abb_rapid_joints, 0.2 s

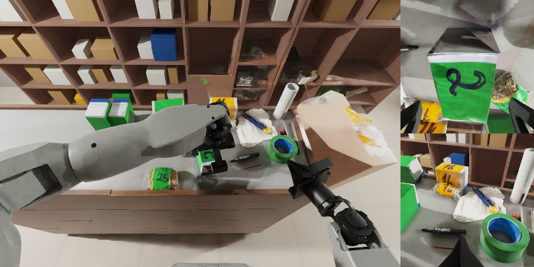R joints 34 -14 -6 130 -10 -21 17, 426 -216 162, 90 34 -26, 36 -93 0, 0. L joints 55 36 -77 -109 -40 -8 89, 496 28 134, 18 4 -98, -21 98 0, 89. Torso joints -65. Base. Camera 158 60 719, 56 0 -83, 0 -100 0
T_ROB_R: MoveAbsJ [33.7,-14.2,-5.6,129.9,-10.3,-20.9,17.1], vmax, fine, tool0;
T_ROB_R: g_MoveTo 0.0;
T_ROB_L: MoveAbsJ [55.2,35.6,-77.1,-108.7,-40.1,-8.4,89.2], vmax, fine, tool0;
T_ROB_L: g_MoveTo 89.3;
Set_torso [-65.0];
Set_base [0.0,0.0,0.0];

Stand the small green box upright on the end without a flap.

T_ROB_L: MoveAbsJ [54.3,35.6,-77.7,-107.5,-40.7,-8.4,88.2], vmax, fine, tool0;
Set_base [-0.4,0.0,0.0];
